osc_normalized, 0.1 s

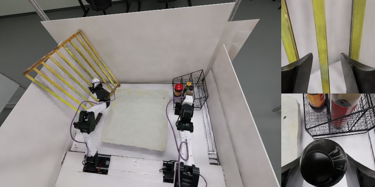R 387 -344 193, 85 -9 -52, -11 -99 0, 65. L 564 405 246, 50 83 23, 86 -51 -2, 53. Camera -12 -196 1064, 51 17 -84, 9 -99 -14

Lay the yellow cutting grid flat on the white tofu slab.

[0.000, 0.000, 0.000, 0.000, 0.000, 0.000, 0.48, 0.002, 0.001, 0.001, 0.002, -0.006, 0.001, -0.14]
